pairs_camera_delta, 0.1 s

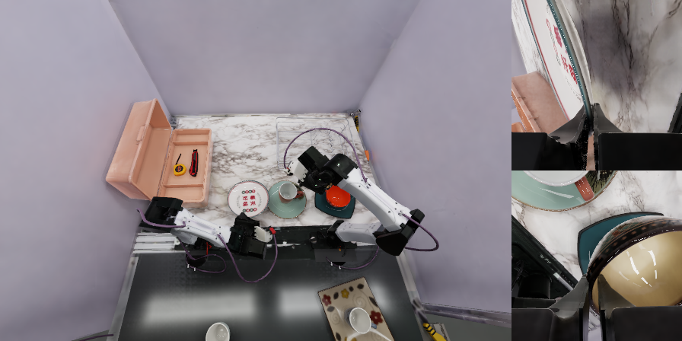R 240 75 817, -9 26 96, 44 -86 28, 7. L -50 198 882, 26 -39 88, 1 91 41, 5. Camera 950, 0 -49 -87

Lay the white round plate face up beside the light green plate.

R: position x=+0 y=+0 z=+0 rotation rx=+0.0 ry=+0.1 rz=-0.1 grip=-7 | L: position x=-32 y=-5 z=+18 rotation rx=+8.1 ry=-7.8 rz=+2.5 grip=-5
